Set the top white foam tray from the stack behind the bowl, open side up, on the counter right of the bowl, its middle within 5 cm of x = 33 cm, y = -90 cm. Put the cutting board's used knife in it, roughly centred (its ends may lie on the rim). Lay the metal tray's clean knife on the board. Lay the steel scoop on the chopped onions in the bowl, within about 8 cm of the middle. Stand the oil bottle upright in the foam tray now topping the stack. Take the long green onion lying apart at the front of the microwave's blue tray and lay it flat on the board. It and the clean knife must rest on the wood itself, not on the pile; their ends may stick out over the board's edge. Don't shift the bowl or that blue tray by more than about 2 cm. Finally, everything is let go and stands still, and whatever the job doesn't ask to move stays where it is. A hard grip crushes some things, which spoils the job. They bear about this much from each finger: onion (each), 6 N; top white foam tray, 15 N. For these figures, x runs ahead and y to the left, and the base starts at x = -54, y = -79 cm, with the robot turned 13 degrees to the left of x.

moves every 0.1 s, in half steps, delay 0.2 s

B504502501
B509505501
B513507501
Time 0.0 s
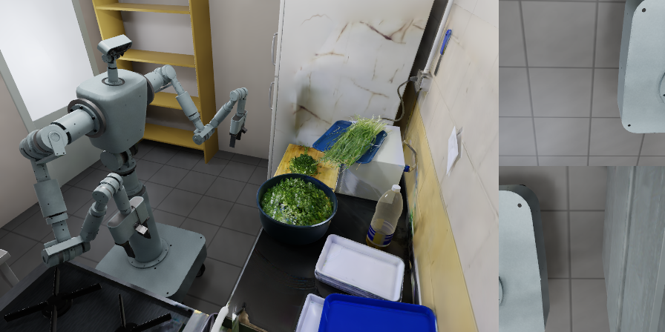C534 R394725443505600500465502406088e341718438 L478721632483598504468499405088e438708648 E500538

B516509502
B517509502
B517509502
B517509502
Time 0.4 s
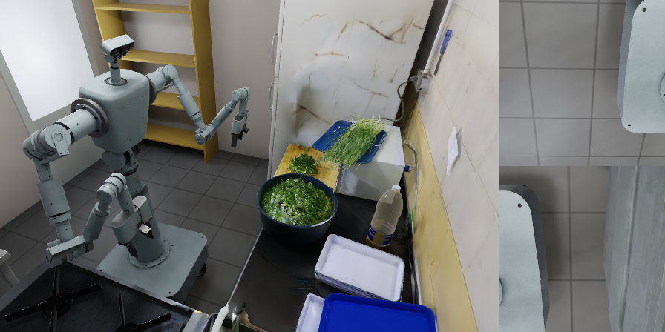C534 R398725443505600500465502406088e344718438 L481721633483598505468499405088e441708648 E500538

B517509502
B517509502
B517509502
B517509502
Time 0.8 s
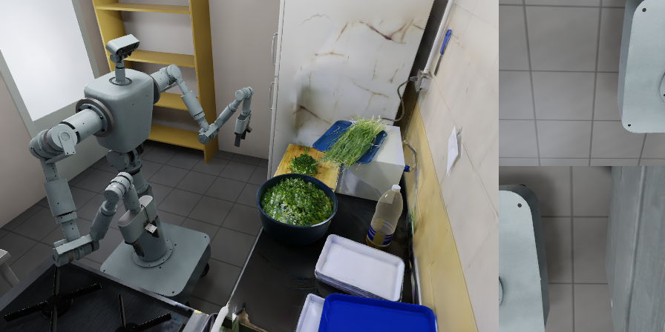C534 R403725444505600500466502406088e349718439 L485721634483598504468499405088e445708649 E500538

B517510503
B517510503
B517510502
B517509502
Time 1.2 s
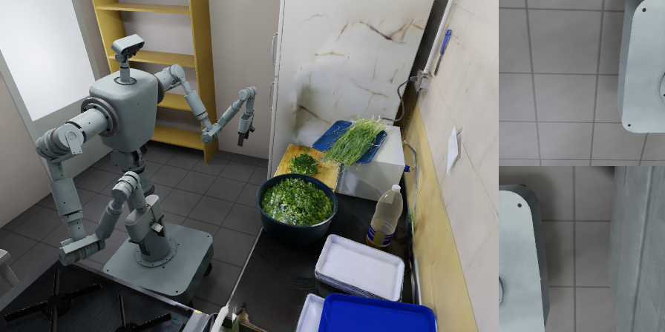C534 R408725445505600500466502406088e354718440 L490721635483598504469499405088e449708650 E500538

B517509502
B517509502
B517509502
B518509502
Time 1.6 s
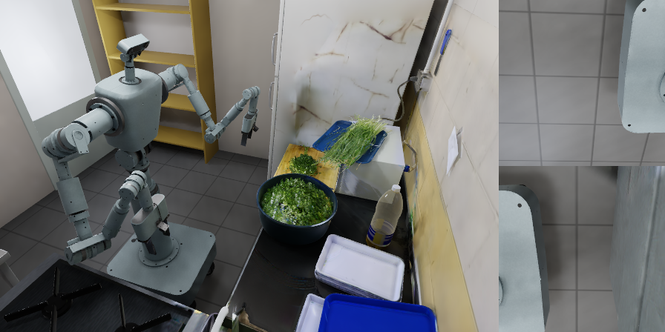C534 R413725446505600500466502406088e359718441 L494721637483598504469499405088e453708652 E500538

B518509502
B518509502
B517510502
B517510502
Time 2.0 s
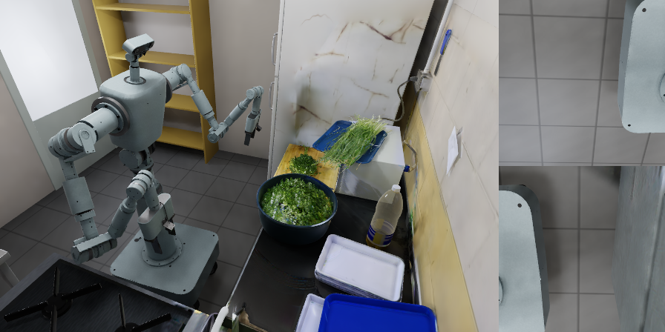C534 R419725447505600500467502406088e365718442 L499721638483598504469499405088e459708653 E500538

B517510503
B517509503
B517509502
B517509502
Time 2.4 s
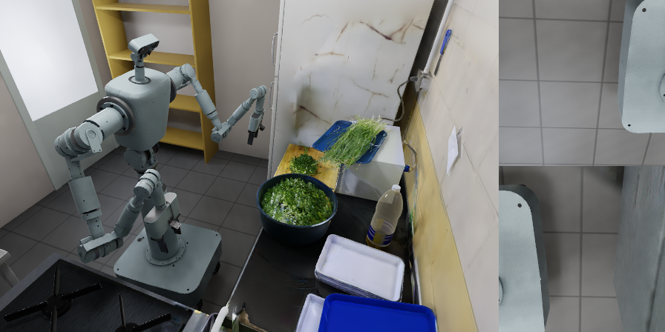C534 R424725448505600501467502406088e370718443 L504721639483598504470499405088e463708654 E500538

B517509502
B517509502
B517509502
B517509502
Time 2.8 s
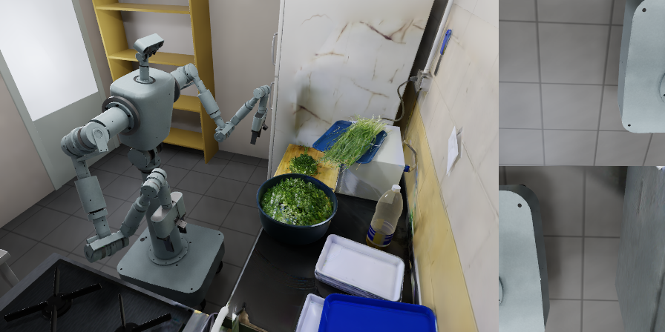C534 R429725449505600501467502405088e375718443 L508721641483598504470499405088e468708655 E500538

B517510502
B517510502
B517510503
B517509503
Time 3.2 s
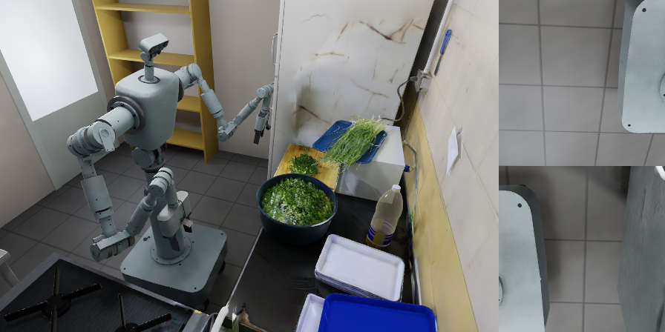C534 R434725451505600501468502405088e381718444 L513721642483598504470499404088e472708657 E500538

B517509502
B517509502
B517509502
B517509502
